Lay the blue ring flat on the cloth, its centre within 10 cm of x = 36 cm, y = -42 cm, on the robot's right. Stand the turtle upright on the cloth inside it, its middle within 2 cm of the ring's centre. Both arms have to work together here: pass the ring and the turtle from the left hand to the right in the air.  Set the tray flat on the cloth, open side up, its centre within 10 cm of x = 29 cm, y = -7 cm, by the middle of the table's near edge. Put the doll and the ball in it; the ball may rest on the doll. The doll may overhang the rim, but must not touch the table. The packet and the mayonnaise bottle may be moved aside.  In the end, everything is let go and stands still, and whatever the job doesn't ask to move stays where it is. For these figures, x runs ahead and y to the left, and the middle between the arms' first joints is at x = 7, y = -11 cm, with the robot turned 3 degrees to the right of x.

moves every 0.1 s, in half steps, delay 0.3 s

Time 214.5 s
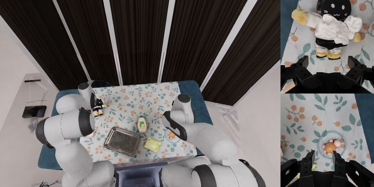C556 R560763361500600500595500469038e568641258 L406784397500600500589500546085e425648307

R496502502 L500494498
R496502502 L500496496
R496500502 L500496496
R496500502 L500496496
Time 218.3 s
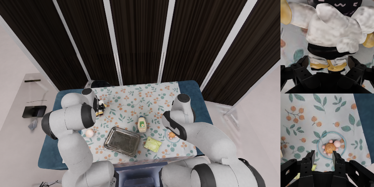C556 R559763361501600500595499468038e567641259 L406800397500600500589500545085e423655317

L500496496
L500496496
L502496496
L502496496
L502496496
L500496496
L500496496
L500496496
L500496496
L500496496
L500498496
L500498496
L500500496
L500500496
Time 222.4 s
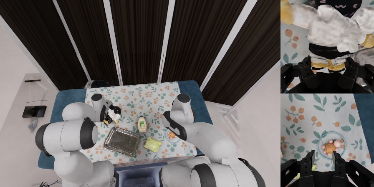C556 R559763361501600500595499468038e567641259 L432788372499600497573498432067e433642293

L573478435507602495490
L573478435509602495490
L571478435509602495490
L569478435509600495490
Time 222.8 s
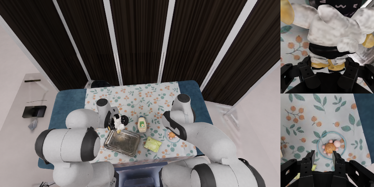C556 R559763361501600500595499468038e567641259 L442786362499600496530497405067e437640284

L569486437507598495490
L567494439507596495490
L551526457507572495490
L533556473507548495490
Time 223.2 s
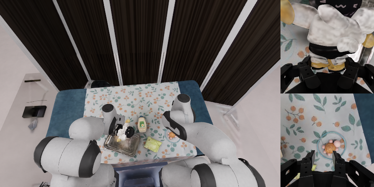C556 R559763361501600500595499468038e567641259 L453785351499600497480497402066e439639275

L515564490504526496490
L508566501502514496490
L507558509500510496490
L507548513500506496490
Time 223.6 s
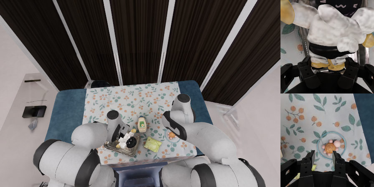C556 R559763361501600500595499468038e567641259 L458789345499600500452499412066e440639274

L504534517
L504522519
L506512521
L506506523
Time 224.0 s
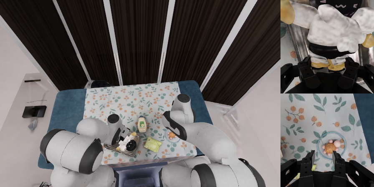C556 R559763361501600500595499468038e567641259 L459796343500600499450499414066e440640282

L506504523
L506504523
L504504519
L505506511
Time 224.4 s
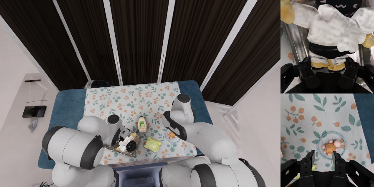C556 R559763361501600500595499468038e567641259 L459797343500600499449499414066e440641285

L504504504
hold
hold
hold
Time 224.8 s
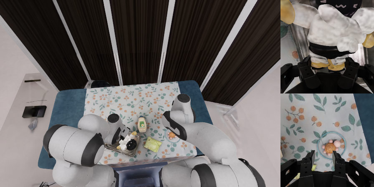C556 R559763361501600500595499468038e567641259 L459797346501600500449500414066e440641287

hold
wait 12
L498498498500500500519
L500500498500500500519
L500500498500500500519
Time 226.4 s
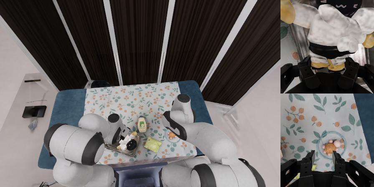C556 R559763361501600500595499468038e567641258 L460798346501600500449500414066e440641288

L500500498500500500512
L500476498
L500450498
L485410505500496500500
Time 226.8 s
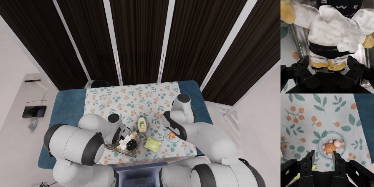C556 R559763361501600500595499468038e567641258 L459798346501600500449500414085e440641286

L471378509500494502500
L423394524500482502500
L379422538500472502500
L342460530500466500500
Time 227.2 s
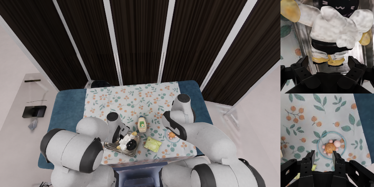C556 R559763361501600500595499468038e567641258 L458790347501600499450500413085e440640278

L319488517496464502500
L315504497494462501500
L319508485494462501500
L327510484494462501500
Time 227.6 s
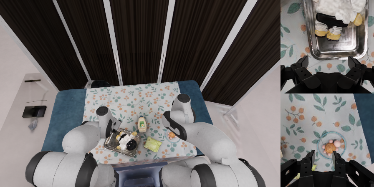C556 R559763361501600500595499468038e567641258 L438780352501600503465503407085e437639265

L332510489494464501500
L359512499494470501500
L382512510494476501500
L426514514492486501500
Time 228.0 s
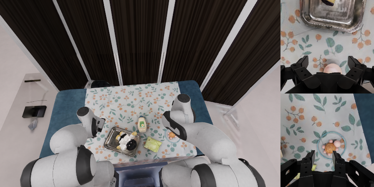C556 R559763361501600500595499468038e567641258 L412779349501600503485503401085e435639266

L456514516492494501500
L479514512492500501500
L485512508494502501500
L487512507494502501500
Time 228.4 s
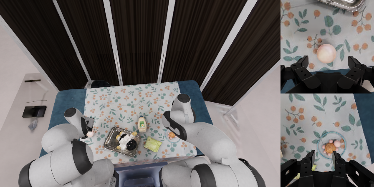C556 R559763361501600500595499468038e567641258 L399779350501600503495503400085e433639268

L487510507494500501500
L489510507
L491508505
L496504502
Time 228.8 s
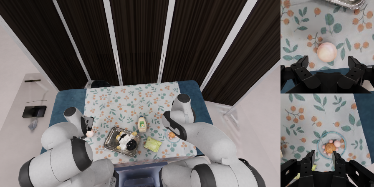C556 R559763361501600500595499468038e567641258 L398780350500600502494502400085e432639271

hold
L504498498
L504496498
L504496498
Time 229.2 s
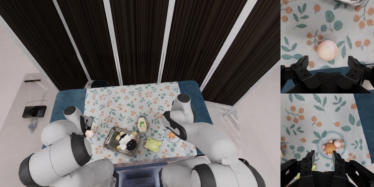C556 R559763361501600500595499468038e567641258 L397781351500600500495500400085e431639274

L504496498
L504496498
L504496498
L504496498
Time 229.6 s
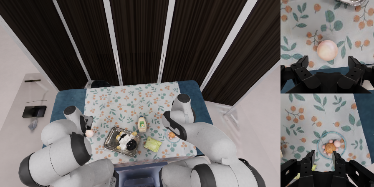C556 R559763361501600500595499468038e567641258 L397781351500600500495500400085e431639274

L502496498
L502496498
L500496498
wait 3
L502502496
L502502496
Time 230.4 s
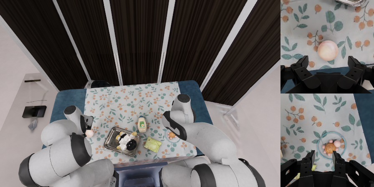C556 R559763361501600500595499468038e567641258 L397781351500600500495500400085e431639273

hold
hold
hold
hold
hold
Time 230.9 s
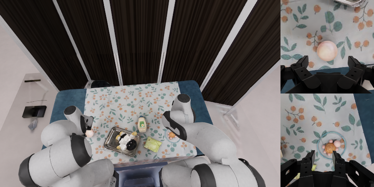C556 R559763361501600500595499468038e567641258 L397781350500600500495500400085e431639273

L498522502
L496542502
L494566501
L493588505
L493590507
L495586510
L495574510
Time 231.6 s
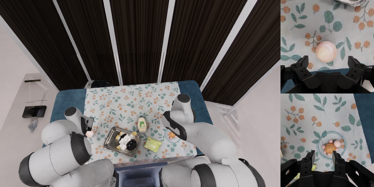C556 R559763361501600500595499468038e567641258 L397785350500600500496500400085e429639277

L493560513
L492542515
L490528517
L490520519
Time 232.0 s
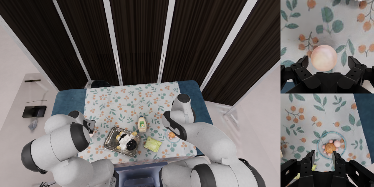C556 R559763361501600500595499468038e567641258 L398795348500600499496499400085e426641286

L490516519
L490514517
L492516515
L493514513
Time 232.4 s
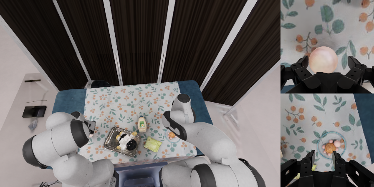C556 R559763361501600500595499468038e567641258 L398796349500600499496499400085e425642290

L495512510
L497508506
L500502504
hold
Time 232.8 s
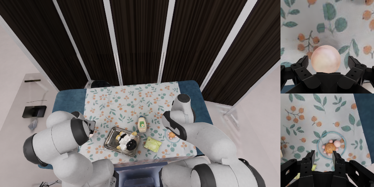C556 R559763361501600500595499468038e567641258 L397798350500600500496500400085e424643292

L502496500
L502496498
L502496498
L502496498
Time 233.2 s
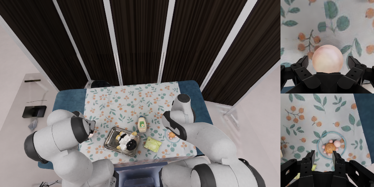C556 R559763361501600500595499468038e567641258 L396799351500600500495500400085e423643294

L502496498
L502496498
L502496498
L502496498
L502496498
L502496496
L502496496
L502498496
L502498496
L500500496
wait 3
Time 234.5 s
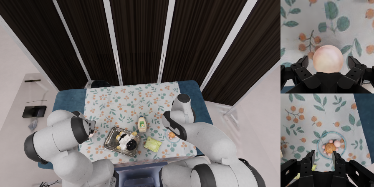C556 R559763361501600500595499468038e567641258 L397798351500600500495500400085e423643293

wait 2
L498500500500500500460
L498500500500500500460
L498500500500500500460
L498500500500500500460
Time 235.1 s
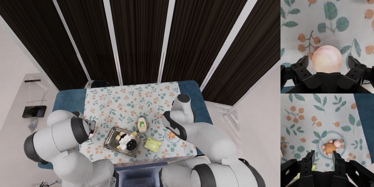C556 R559763361501600500595499468038e567641258 L397798351500600500495500400081e424643293

L498500500500500500460
L498500500500500500460
L500478500500500500460
L500456500500500500460
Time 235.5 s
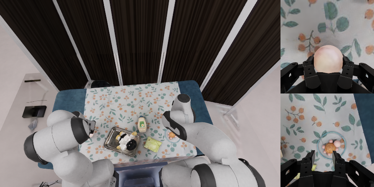C556 R559763361501600500595499468038e567641258 L397798351500600500495500400050e424643293

L532432485494484501460
L562414468488468503490
L605416455483448506490
L638424446479434510490
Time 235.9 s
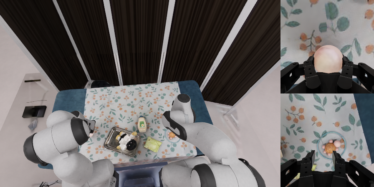C556 R559763361501600500595499468038e567641258 L397795351500600500497500400050e426642288

L655436440476424514490
L661442438474420515490
L652454427478422518490
L641462418478426518490
